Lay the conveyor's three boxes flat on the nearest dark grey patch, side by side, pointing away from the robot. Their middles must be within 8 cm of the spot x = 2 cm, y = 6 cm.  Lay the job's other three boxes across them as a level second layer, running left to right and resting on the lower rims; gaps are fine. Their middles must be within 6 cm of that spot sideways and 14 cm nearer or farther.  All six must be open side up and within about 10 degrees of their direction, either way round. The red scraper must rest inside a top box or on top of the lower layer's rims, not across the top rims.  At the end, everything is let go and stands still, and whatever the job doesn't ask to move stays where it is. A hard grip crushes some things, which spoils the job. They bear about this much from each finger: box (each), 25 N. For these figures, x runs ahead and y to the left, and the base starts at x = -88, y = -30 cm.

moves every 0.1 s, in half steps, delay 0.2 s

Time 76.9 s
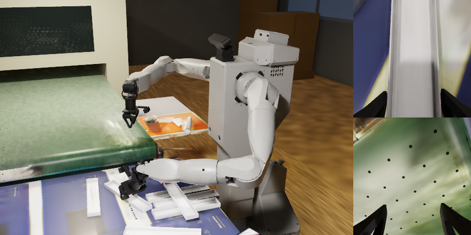C520 R438689733500600501482501402062e483632832 L442733625462582543574499567062e569681578 E500533

L499498497500500500493
hold
hold
hold
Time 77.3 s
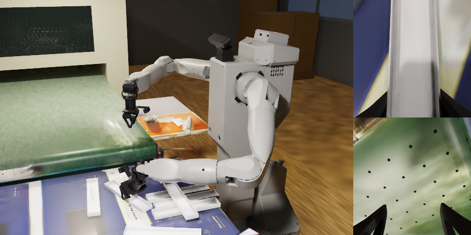C520 R438689733500600501482501402062e483632832 L442732625463582543574499567054e569680578 E500533

L500486500500500500507
L500474500
L500464500
L500454500
L499468497
L499484497
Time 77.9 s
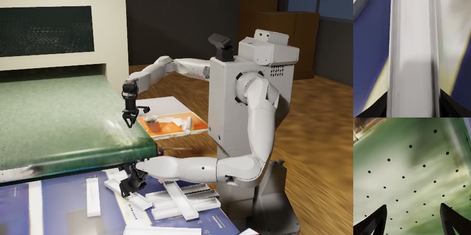C520 R438689733500600501482501402062e483632832 L442728625463583542574498567054e568679577 E500533

hold
hold
hold
L502480501
